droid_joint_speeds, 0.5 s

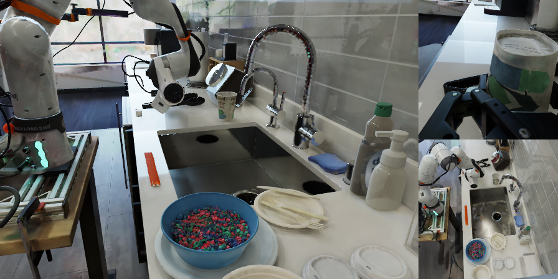R joints 19 32 12 -130 115 116 9, 390 472 94, 0 98 -20, 100 1 5, 70. Camera 277 -892 403, 21 91 -37, 97 -22 0

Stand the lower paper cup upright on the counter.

[-0.10, 0.05, -0.16, -0.01, -0.20, -0.38, -1.24, 0.21]
